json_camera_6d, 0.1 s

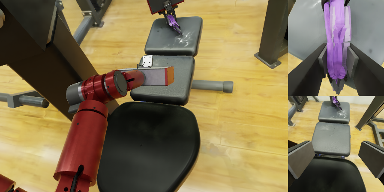R 34 -72 712, 32 -18 93, 94 0 -33, 78. L 123 -340 1015, 35 76 55, -93 35 11, 26. Camera 689, -27 -55 -79
{"right": {"position": [0.034, -0.072, 0.712], "rotation": [-0.056, -0.984, -0.168, 0.944, 0.002, -0.329], "gripper": 0.078}, "left": {"position": [0.123, -0.340, 1.015], "rotation": [0.116, 0.550, -0.827, -0.929, 0.355, 0.106], "gripper": 0.026}}

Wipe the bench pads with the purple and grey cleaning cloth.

{"right": {"position": [0.034, -0.072, 0.712], "rotation": [-0.056, -0.984, -0.169, 0.944, 0.003, -0.330], "gripper": 0.078}, "left": {"position": [0.109, -0.341, 1.023], "rotation": [0.124, 0.553, -0.824, -0.932, 0.351, 0.095], "gripper": 0.000}}
